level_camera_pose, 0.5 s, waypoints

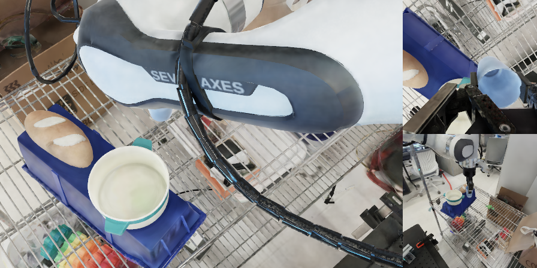R -63 584 384, -1 100 2, 100 1 5, 50. Camera 855, 0 88 47, 100 0 0
R484646346499600502600501505050

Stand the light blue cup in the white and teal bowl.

R472652318500600500596500529010
